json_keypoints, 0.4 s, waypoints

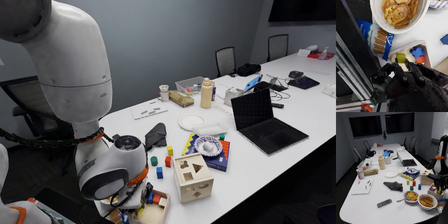R 213 -138 72, -8 6 -99, 92 -37 -10, 30. Camera 33 -380 683, 76 35 -55, 38 -92 -7
{"arm": {"points": [223.1, -144.9, 191.7, 190.3, -128.5, 74.8, 236.2, -146.7, 69.9]}}

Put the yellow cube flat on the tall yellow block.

{"arm": {"points": [236.3, -148.2, 242.5, 216.8, -138.4, 124.1, 235.4, -145.6, 122.1]}}
